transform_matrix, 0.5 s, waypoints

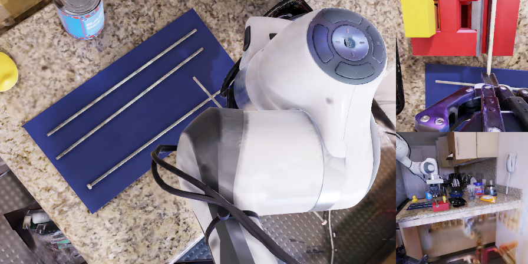R 548 25 88, -2 0 -100, -67 74 1, 3. Camera 455 200 708, 10 -19 -98, -2 -98 19
matrix: -0.745 -0.667 -0.023 0.548 -0.667 0.745 -0.002 0.025 0.018 0.014 -1.000 0.088; gripper: 0.003

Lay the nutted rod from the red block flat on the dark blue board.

matrix: -0.981 -0.195 -0.004 0.568 -0.195 0.981 0.000 0.045 0.004 0.001 -1.000 0.114; gripper: 0.000
